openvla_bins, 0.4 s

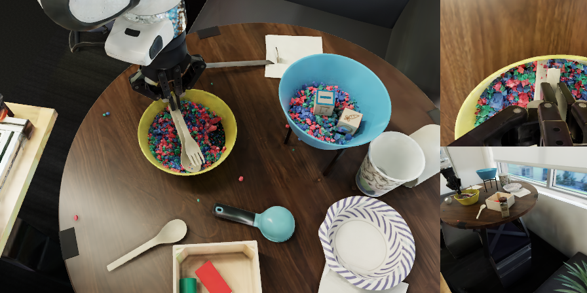R -83 -81 699, 5 56 82, 93 -33 18, 8. Camera 668, 0 -45 -89

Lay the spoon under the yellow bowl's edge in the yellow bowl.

128 129 128 128 128 129 57
